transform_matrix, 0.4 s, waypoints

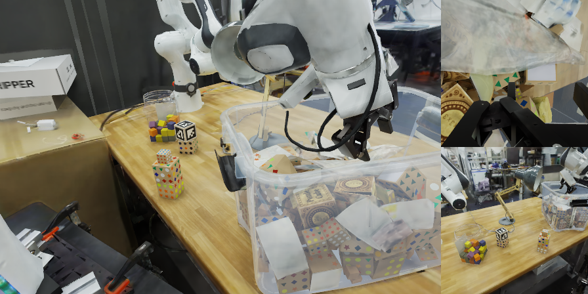R 510 -459 237, 47 -28 -84, 77 -34 55, 66. Camera -10 -472 490, 72 51 -48, 54 -84 -7
matrix: 0.435 0.765 0.474 0.510 0.899 -0.340 -0.276 -0.459 -0.050 0.546 -0.836 0.237; gripper: 0.066

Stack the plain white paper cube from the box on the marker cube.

matrix: 0.460 0.744 0.484 0.537 0.885 -0.342 -0.316 -0.490 -0.069 0.574 -0.816 0.208; gripper: 0.067
